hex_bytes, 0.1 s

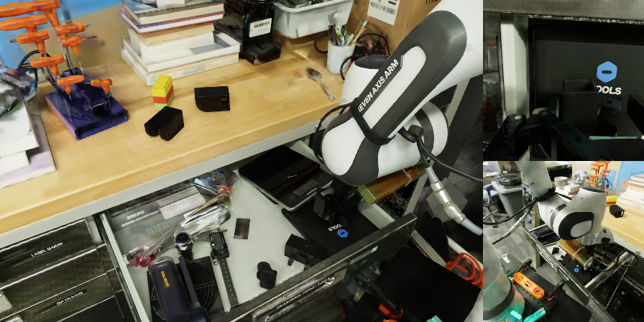R 204 594 532, 1 100 0, -84 0 -54, 69. Camera 842, 0 64 77, 100 0 0

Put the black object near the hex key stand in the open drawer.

8047FC790800800800317
